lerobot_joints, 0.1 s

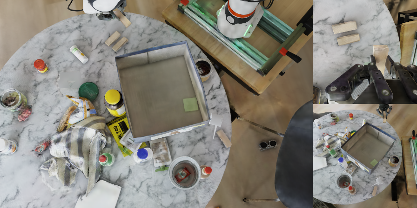R joints 13 18 -58 -118 16 109 -133, 367 -320 181, -25 20 -95, -95 15 28, 25. Camera 752 231 1223, -20 -18 -96, -68 74 0
{"j1.pos": 13.4, "j2.pos": 18.2, "j3.pos": -57.6, "j4.pos": -118.2, "j5.pos": 15.6, "j6.pos": 109.1, "j7.pos": -132.8, "grip.pos": 29}

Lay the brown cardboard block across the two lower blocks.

{"j1.pos": 4.4, "j2.pos": 23.0, "j3.pos": -50.3, "j4.pos": -120.2, "j5.pos": 26.2, "j6.pos": 117.7, "j7.pos": -146.3, "grip.pos": 0}
